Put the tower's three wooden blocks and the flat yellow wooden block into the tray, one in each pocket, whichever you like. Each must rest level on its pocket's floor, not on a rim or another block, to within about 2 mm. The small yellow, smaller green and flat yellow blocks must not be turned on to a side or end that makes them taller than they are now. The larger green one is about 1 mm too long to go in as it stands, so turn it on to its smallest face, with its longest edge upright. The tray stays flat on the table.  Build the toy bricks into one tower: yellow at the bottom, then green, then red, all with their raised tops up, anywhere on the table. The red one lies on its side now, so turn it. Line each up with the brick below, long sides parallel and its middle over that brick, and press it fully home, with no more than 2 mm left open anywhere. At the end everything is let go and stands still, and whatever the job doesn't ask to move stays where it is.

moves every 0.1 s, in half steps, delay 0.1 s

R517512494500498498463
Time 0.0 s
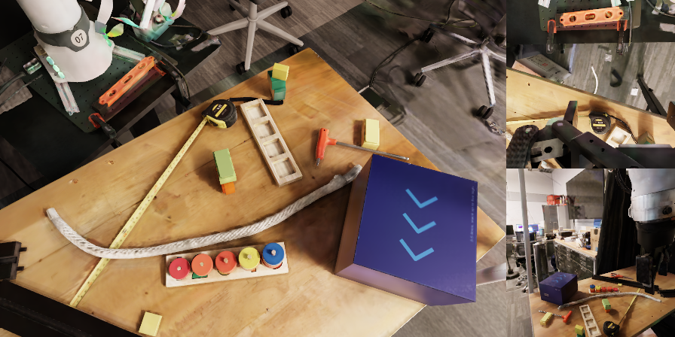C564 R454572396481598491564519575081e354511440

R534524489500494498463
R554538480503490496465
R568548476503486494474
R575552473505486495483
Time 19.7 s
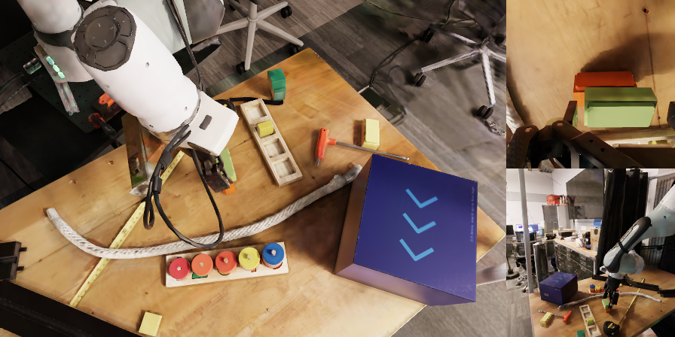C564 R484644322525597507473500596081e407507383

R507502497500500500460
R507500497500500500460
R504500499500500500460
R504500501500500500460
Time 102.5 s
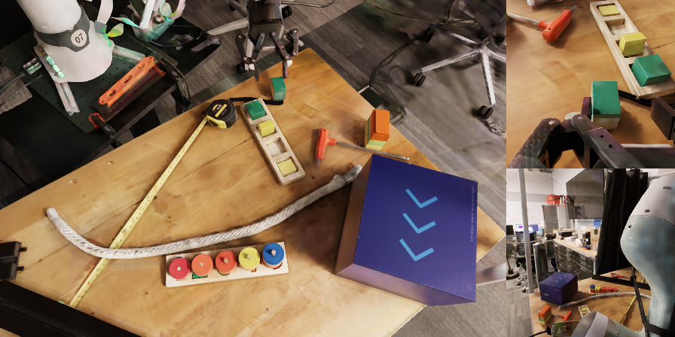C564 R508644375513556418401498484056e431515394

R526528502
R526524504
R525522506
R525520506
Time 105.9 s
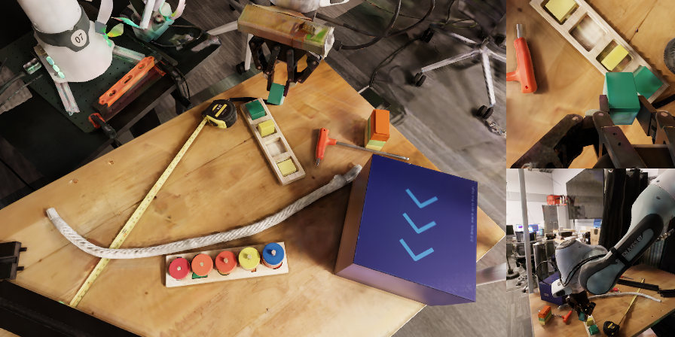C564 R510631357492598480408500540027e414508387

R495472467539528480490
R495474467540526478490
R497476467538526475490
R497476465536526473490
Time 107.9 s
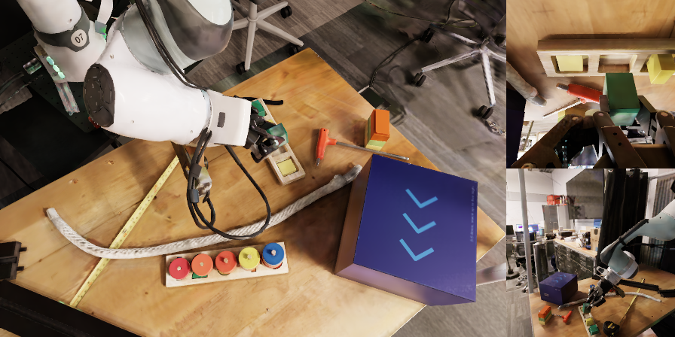C564 R510638336563572529459498591027e394516362

R503502505499498492490
R503502505499498492490
R503502505499498494490
R504502503497498493490
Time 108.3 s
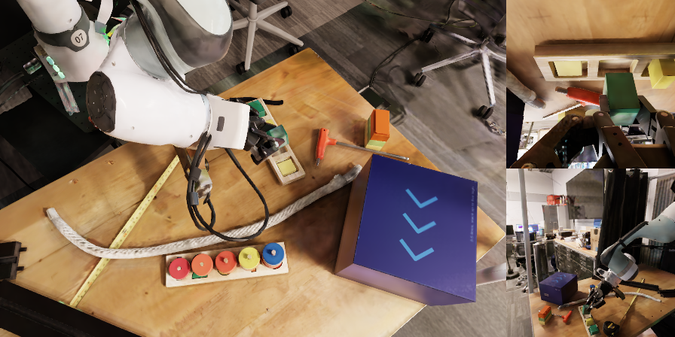C564 R510640336564571530460498591027e394517359

R502500502497498493490
R502500502497498493490
R502496502497498493490
R502494502
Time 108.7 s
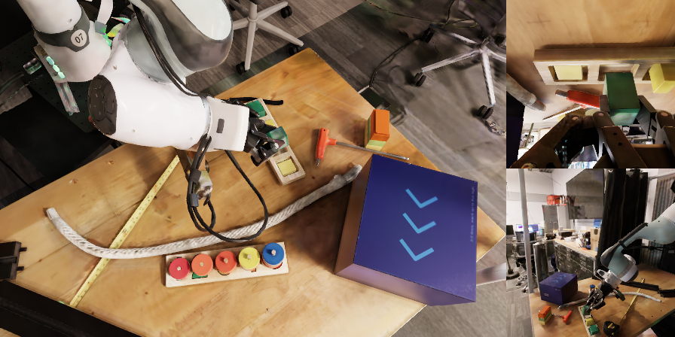C564 R510641336564571530460499592027e394519358

R502492502
R502492502
R502492502
R500494502
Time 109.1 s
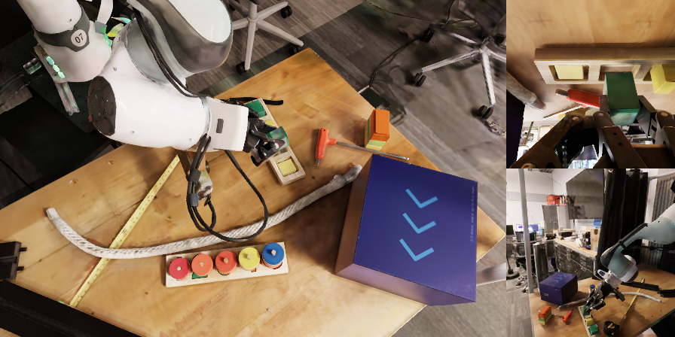C564 R510641336565570529459500591027e393519357

R500496502
hold
hold
hold
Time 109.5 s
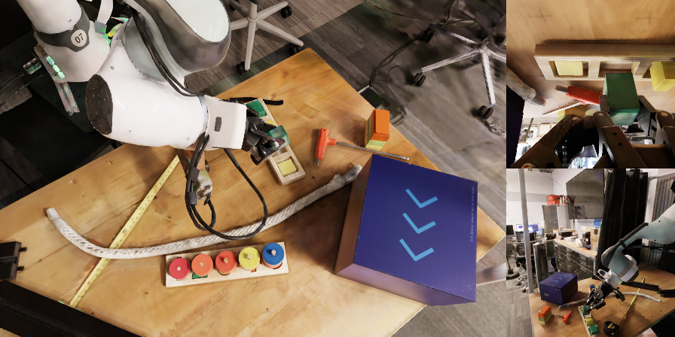C564 R510640336566569529459501591027e393519358

hold
R500506500504500501490
R500512500506498501490
R500516500506498501490
R500518498
R500518498
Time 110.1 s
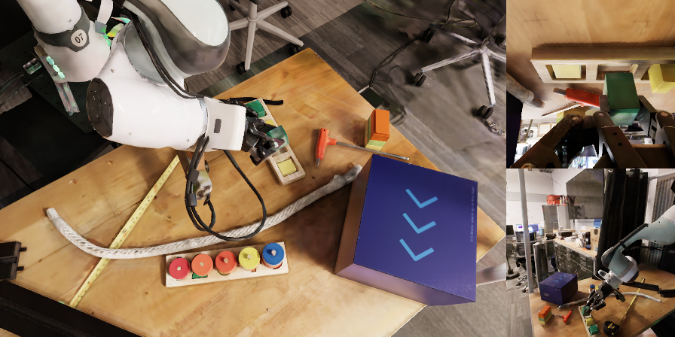C564 R510641337566569530459500591027e392519357

R503516496
R505516495
R505514495
R505512493
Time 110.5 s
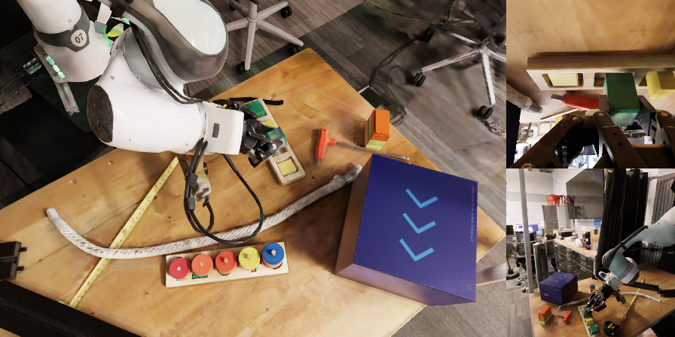C564 R509643337566568531459498591027e392521355

R505510493
R503508490
R501508490
R500508488497498504490
R498506488497498506490
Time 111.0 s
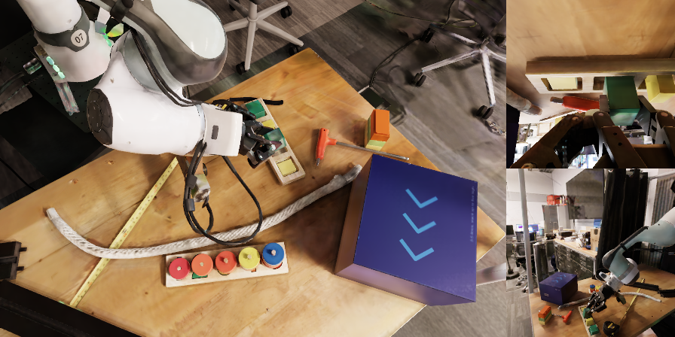C564 R509644337567568531459498591027e392521355

R498506490495496509490
R498506490494496513490
R499506490491496517490
R501502490491498521490
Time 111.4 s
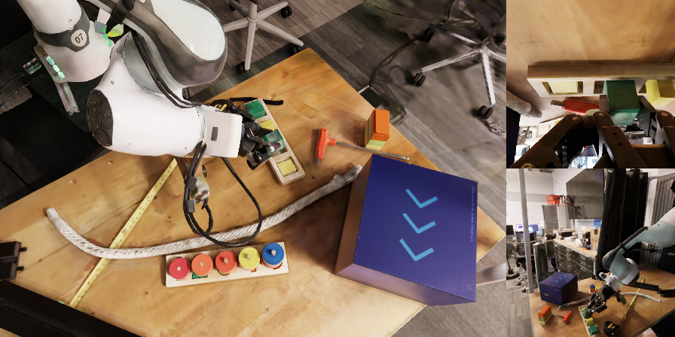C564 R508645337566568531459498591027e392522354

R501500492489500523490
R499500492488500525490
R497500492491500521490
R497498492494500515490
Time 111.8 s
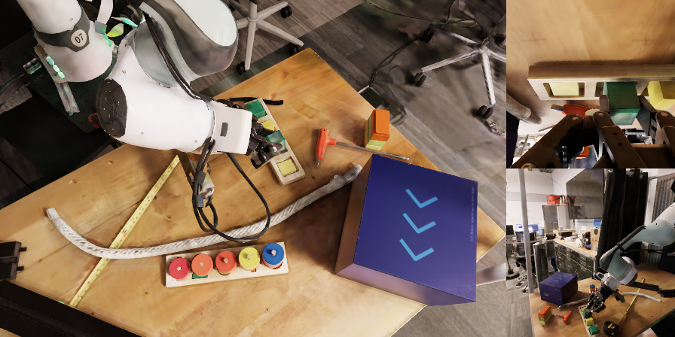C564 R509646337561574529458498591027e396520357

R495498491494500511490
R493498491497500510490
R493498491497500510490
R495498493497500508490
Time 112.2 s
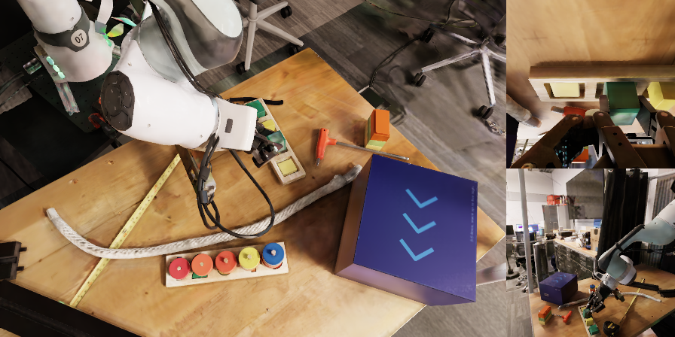C564 R509646336559576528458499591027e398518359

R497498495
hold
hold
hold
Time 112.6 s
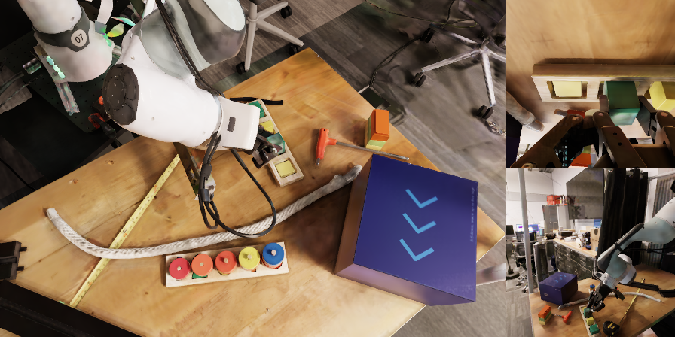C564 R509646335556578526458500591027e400517361

R501500504
R501500504
R501500504
hold
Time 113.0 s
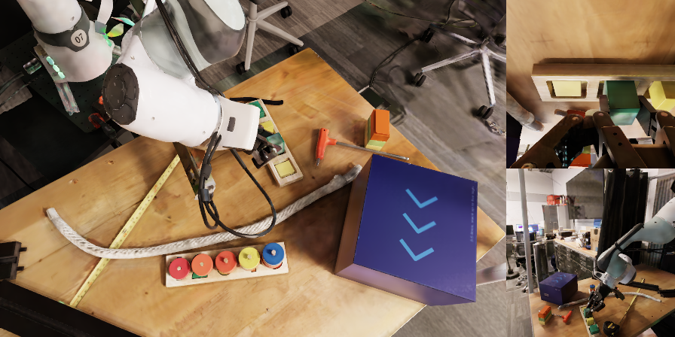C564 R509646335556579526458499591027e400517361

hold
hold
hold
R502502500499502504490
R502506500497502508490
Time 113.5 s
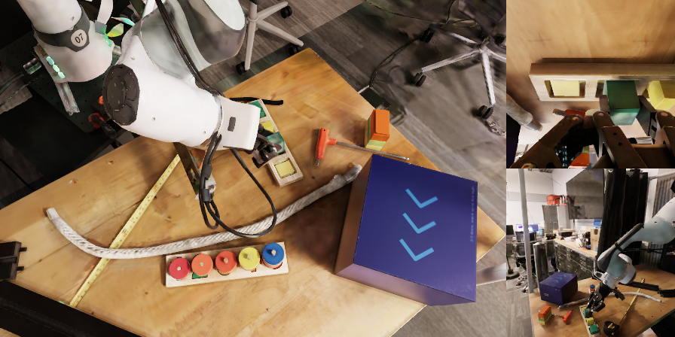C564 R509645336556578527458499591027e400517361

R502510500496504512490
R504510501494504513490
R502510500494504511490
R500510502495502509490
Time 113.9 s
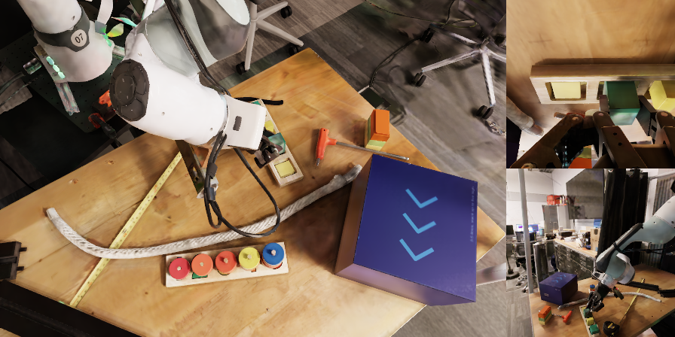C564 R509646336553580526459497591027e402517362

R498510502495502507522
R498510500495502505522
R496508499497502504522
R496506497498502502514
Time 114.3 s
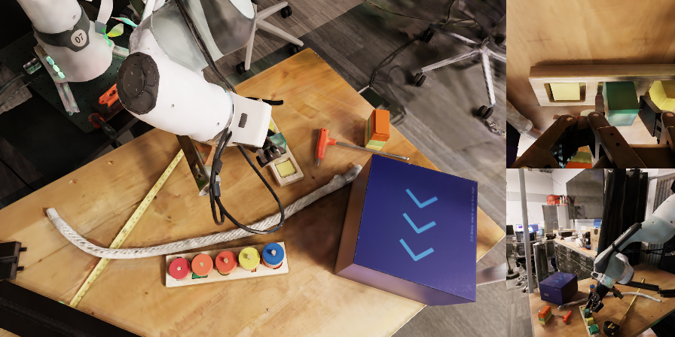C564 R509647336550583525460497591038e404516364

R493488495496502501507
R491472495
R485448494
R477430495
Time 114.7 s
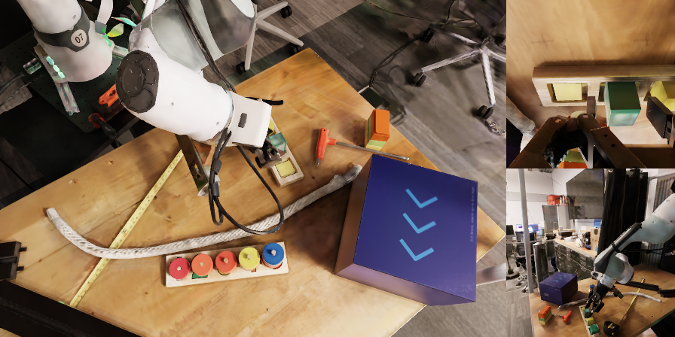C564 R509645335550583524460498592049e404515365

R472418498500500500532
R465416501502500500532
R465424505504502501529
R467434507504502501521
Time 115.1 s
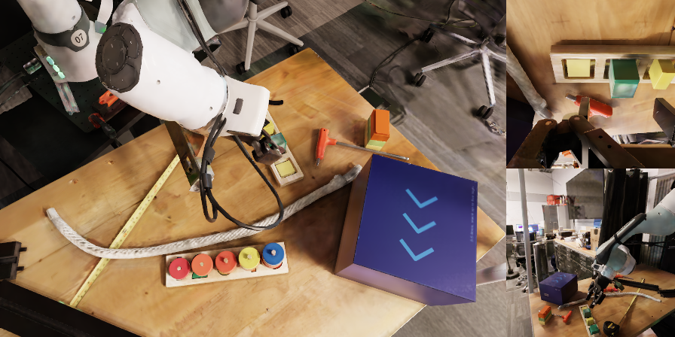C564 R507635332550584522460500592064e402510373

R474456512504502501513
R482476515504502499505
R487490516
R489498517
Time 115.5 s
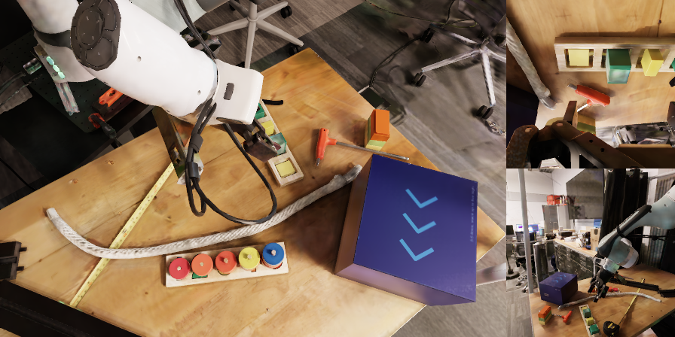C564 R505628331549584522460500592082e400506380

R492498513
R492496511
R495496509
R495496505
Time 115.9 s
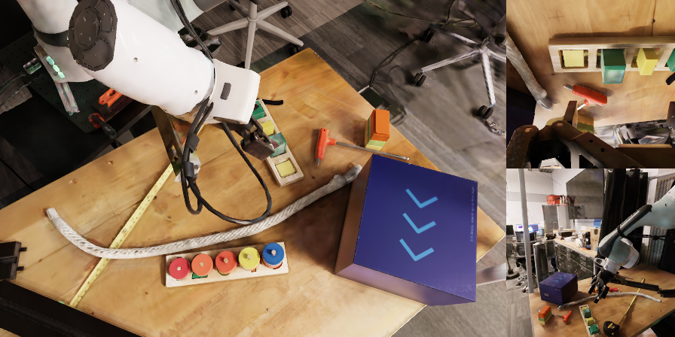C564 R504628333550584523461498592082e400506380

R497498504
hold
hold
hold
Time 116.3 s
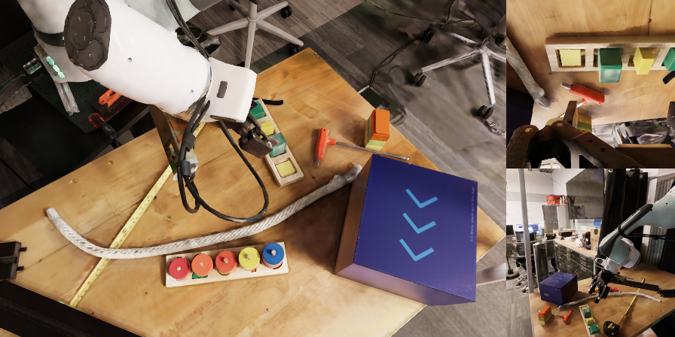C564 R504628333550583523461498592082e400506381

hold
hold
hold
hold
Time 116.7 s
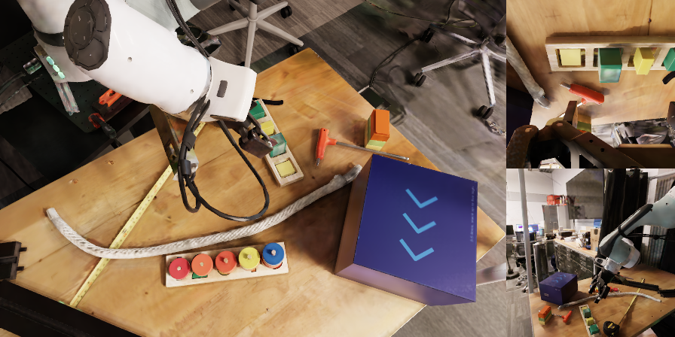C564 R504628333550583523461498592082e400506381

hold
hold
hold
hold
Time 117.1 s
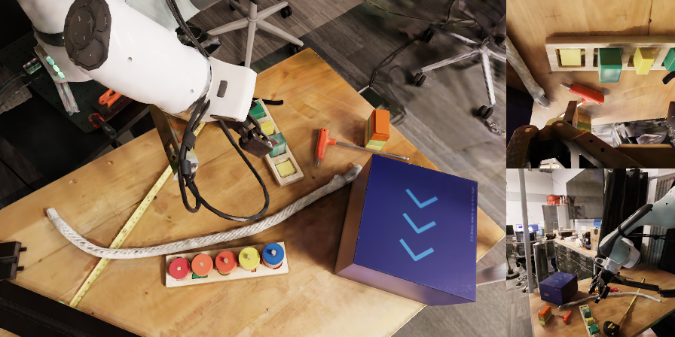C564 R504628333550583523461498592082e400506381

hold
hold
hold
hold
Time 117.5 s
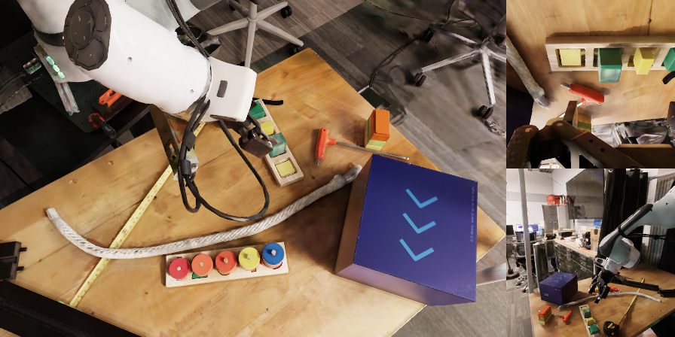C564 R504628333550583523461498592082e400506381

done
